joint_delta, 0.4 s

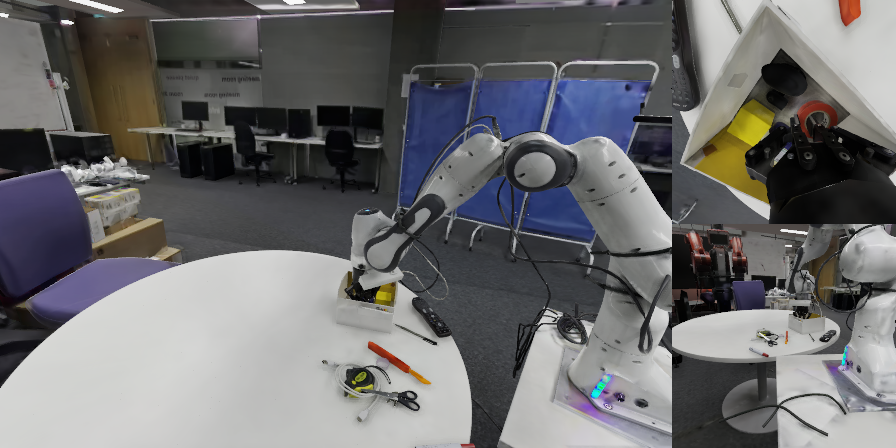R joints 15 40 -5 -105 3 145 34, 628 118 31, -1 -3 -100, 41 91 -3, 18. Camera 147 882 681, 58 -73 -37, -77 -63 4

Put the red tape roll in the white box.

R487513514507511513483516
